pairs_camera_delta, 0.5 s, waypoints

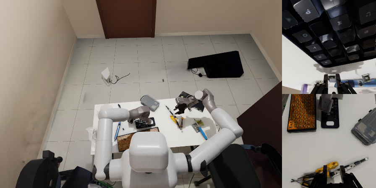R 286 144 1285, -59 52 62, -16 -82 54, 28. L -105 231 1376, -48 38 79, -21 82 -53, 17. Camera 1296, -2 -54 -84

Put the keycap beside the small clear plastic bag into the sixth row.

R: position x=+0 y=+0 z=+0 rotation rx=+0.1 ry=+0.0 rz=-0.1 grip=+1 | L: position x=-2 y=+1 z=+2 rotation rx=+0.0 ry=-0.1 rz=+0.1 grip=+13
